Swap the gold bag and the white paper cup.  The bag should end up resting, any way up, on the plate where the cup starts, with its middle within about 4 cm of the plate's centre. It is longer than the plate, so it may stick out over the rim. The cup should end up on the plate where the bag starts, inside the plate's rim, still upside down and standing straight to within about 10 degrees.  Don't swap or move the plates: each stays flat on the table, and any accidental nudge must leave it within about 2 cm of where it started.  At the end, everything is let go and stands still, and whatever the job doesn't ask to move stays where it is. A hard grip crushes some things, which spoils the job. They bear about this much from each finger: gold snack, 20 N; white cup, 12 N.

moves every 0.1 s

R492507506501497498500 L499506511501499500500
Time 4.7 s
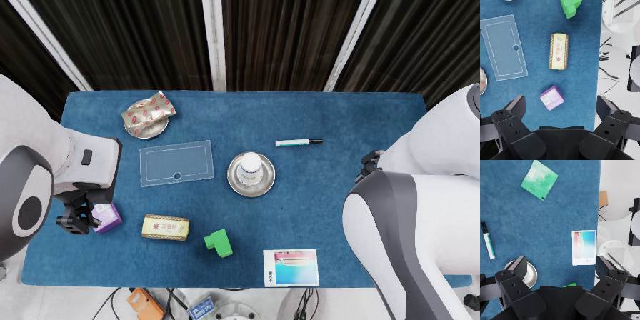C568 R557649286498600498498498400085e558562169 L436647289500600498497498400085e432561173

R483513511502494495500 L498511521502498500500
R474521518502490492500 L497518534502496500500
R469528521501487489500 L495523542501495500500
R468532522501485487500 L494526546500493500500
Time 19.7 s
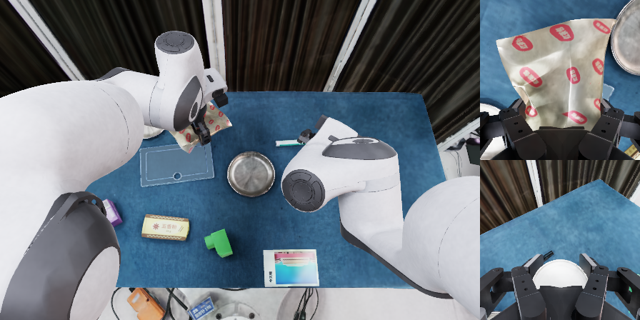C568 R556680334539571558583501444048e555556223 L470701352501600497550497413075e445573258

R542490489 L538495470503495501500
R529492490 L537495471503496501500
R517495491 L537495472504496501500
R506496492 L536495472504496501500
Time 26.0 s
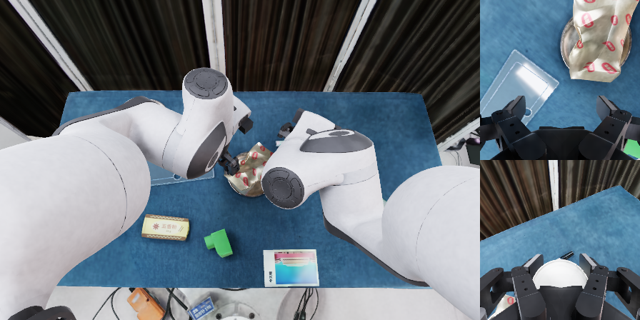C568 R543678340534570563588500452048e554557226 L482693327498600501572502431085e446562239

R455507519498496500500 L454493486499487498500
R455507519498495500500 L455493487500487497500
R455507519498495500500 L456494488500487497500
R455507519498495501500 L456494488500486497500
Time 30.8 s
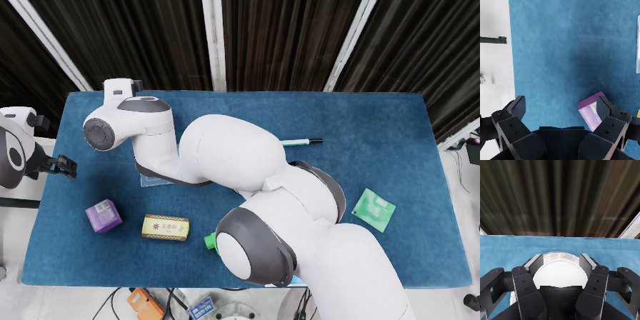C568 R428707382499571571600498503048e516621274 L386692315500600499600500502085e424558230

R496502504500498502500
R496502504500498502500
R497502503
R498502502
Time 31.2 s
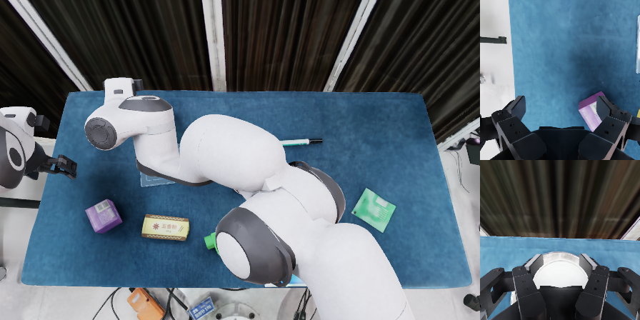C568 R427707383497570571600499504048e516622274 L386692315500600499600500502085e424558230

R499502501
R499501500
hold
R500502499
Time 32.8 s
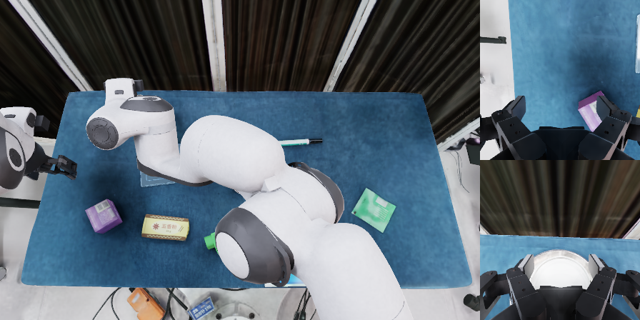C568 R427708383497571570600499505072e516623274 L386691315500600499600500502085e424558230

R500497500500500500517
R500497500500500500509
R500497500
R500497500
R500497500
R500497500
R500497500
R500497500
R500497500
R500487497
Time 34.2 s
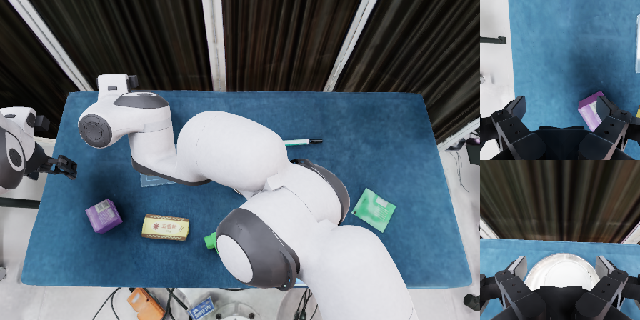C568 R425700381495570571600500507085e516616273 L386691315500600499600500502085e424558230

R510467463
R513472459
R515476458499503499500
R515484468499503499500
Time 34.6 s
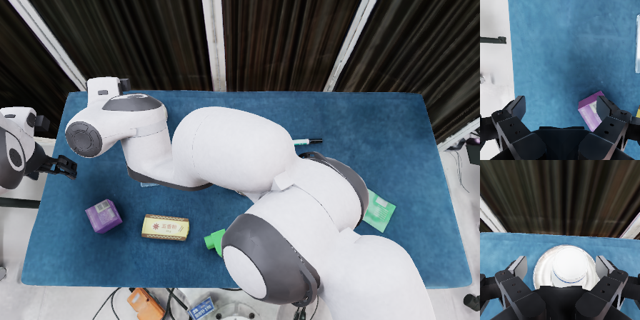C568 R424692372494571570600501508085e518605270 L386691315500600499600500502085e424558230

R515490479500503499500
R514495489500504499500
R512498495500504499500
R510499498500503499500
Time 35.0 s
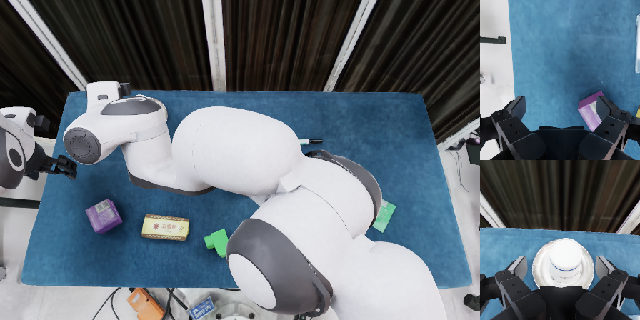C568 R426690367495571570600500508085e520599268 L386691315500600499600500502085e424558230

R507498498501503500500
R505497499
R503497499
R501497500
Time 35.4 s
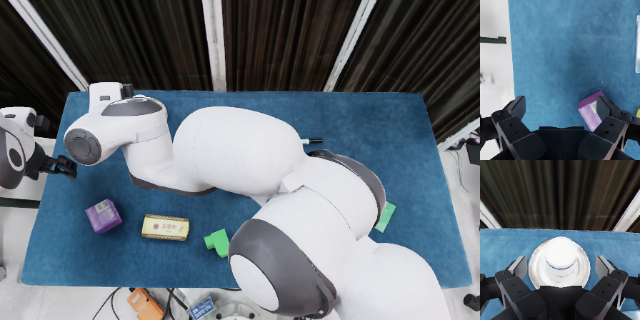C568 R428690367496571570600500505085e520598268 L386691315500600499600500502085e424558230

hold
hold
hold
hold
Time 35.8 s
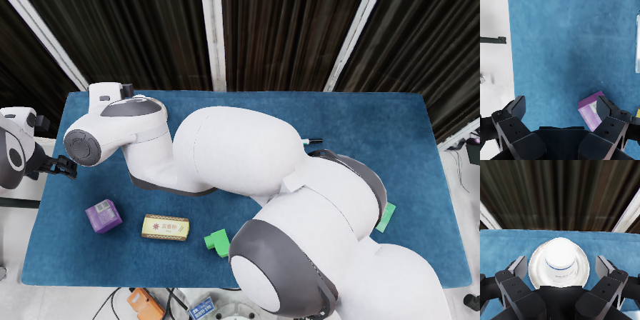C568 R428689367497571571600500505085e521597267 L386691315500600499600500502085e424558230

hold
hold
hold
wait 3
R503491497496502500500
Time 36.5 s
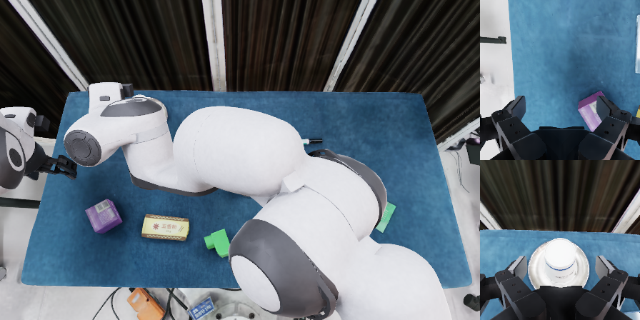C568 R428689367497571571600500505085e521597267 L386691315500600499600500502085e424558230

R508480493492504500500
R514469489487508499500
R519459485483510499500
R521456482479511499500
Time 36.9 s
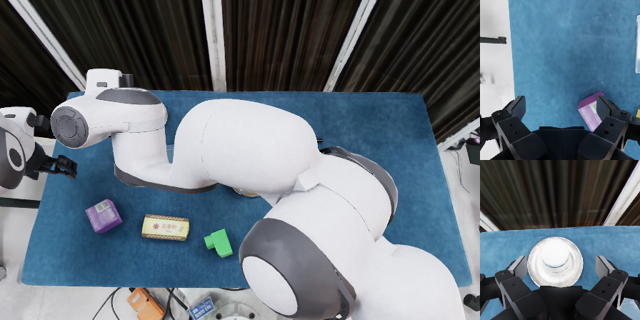C568 R431682365502578562600502495085e524594267 L386691315500600500600500502085e424558230

R521457481477511500500
R520460481476511501500
R517463483476511502500
R515466484476511503500
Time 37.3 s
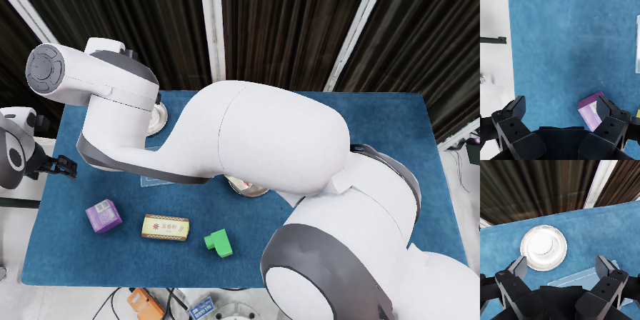C568 R438669360508590543598500480085e528588265 L386691315500600500600500502085e424558230

R513467485476511505500
R512466485476511506500
R512463485476511508500
R511461485477510509500
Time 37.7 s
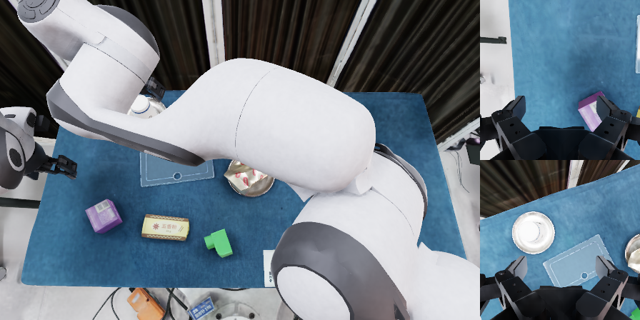C568 R444659355509597521594499466085e530587265 L386691315500600500600500502085e424558230

R511459485478510510500
R509462486482507509500
R507465487485505508500
R502477490490502506500
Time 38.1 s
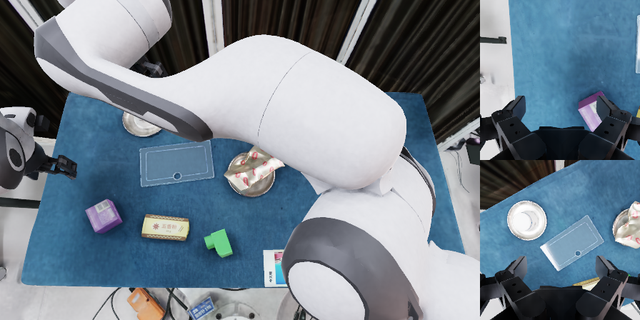C568 R448648352504600505590499456085e532586265 L386691315500600500600500502085e424558230

R498487492493499504500
R495494494495498503500
R494498494496497503500
R494498496497497503500
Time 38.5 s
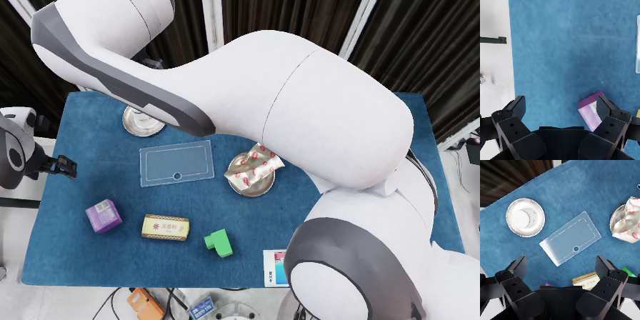C568 R449646351503600502589499455085e532586265 L386691315500600500600500502085e424558230

R494498496497497503500
R495498498498498502500
R497498500
hold
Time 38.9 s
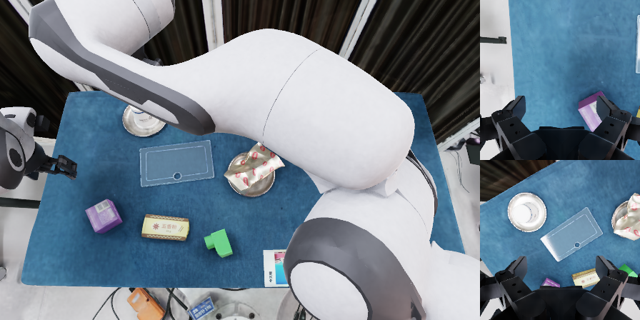C568 R448645350501600500590500457085e532586265 L386691315500600500600500502085e424558230

hold
R499502501
R500502501
R500502501
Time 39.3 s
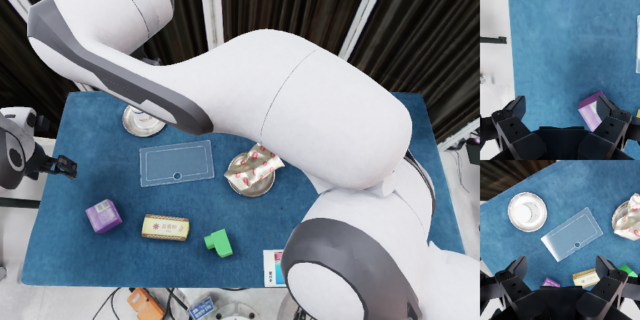C568 R447645350501600500590499457085e532587265 L386691315500600500600500502085e424558230

hold
hold
hold
hold
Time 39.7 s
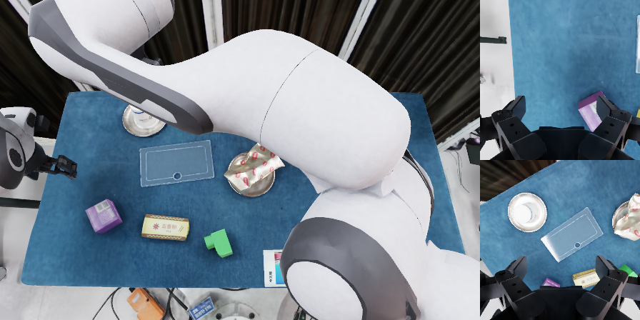C568 R448645350501600500590499457085e531587265 L386691315500600500600500502085e424558230

hold
hold
hold
hold
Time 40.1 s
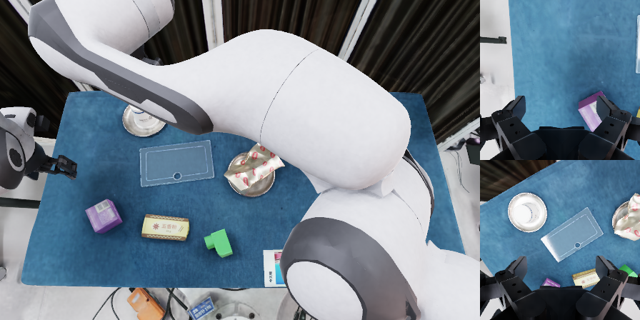C568 R448645350501600500590499457085e531587265 L386691315500600500600500502085e424558230

hold
hold
hold
hold
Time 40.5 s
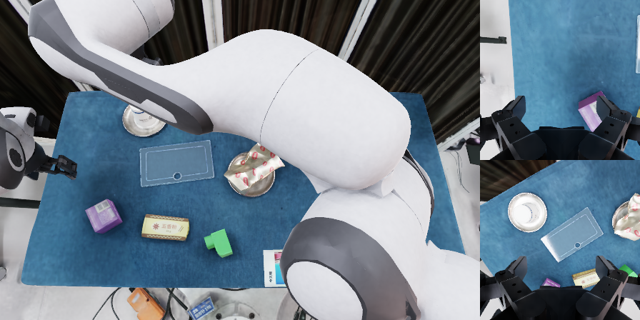C568 R448645350501600500590499457085e531587265 L386691315500600500600500502085e424558230

done
